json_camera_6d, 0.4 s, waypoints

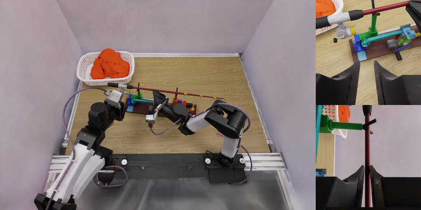R -20 -62 902, -78 -57 25, -2 -38 -93, 10. L -171 4 851, 37 -60 71, 92 35 -19, 26. Camera 938, 1 -49 -87
{"right": {"position": [-0.020, -0.062, 0.902], "rotation": [-0.625, 0.726, -0.287, -0.015, -0.378, -0.925], "gripper": 0.010}, "left": {"position": [-0.171, 0.004, 0.851], "rotation": [0.141, -0.721, -0.679, 0.917, 0.354, -0.186], "gripper": 0.026}}

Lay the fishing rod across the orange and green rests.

{"right": {"position": [-0.020, -0.062, 0.902], "rotation": [-0.625, 0.726, -0.288, -0.014, -0.379, -0.925], "gripper": 0.028}, "left": {"position": [-0.171, 0.004, 0.851], "rotation": [0.141, -0.720, -0.679, 0.916, 0.354, -0.186], "gripper": 0.027}}
